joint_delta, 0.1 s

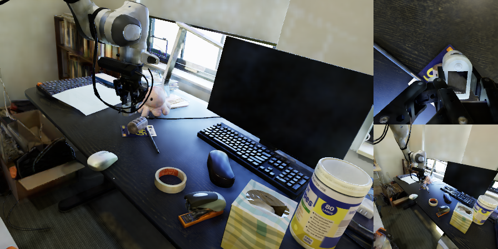R joints 26 29 -9 -111 8 138 0, 588 189 121, -3 0 -100, -24 97 1, 36. Camera 59 -482 483, 72 54 -43, 65 -75 15

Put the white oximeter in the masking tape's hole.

R472459496439490534428465
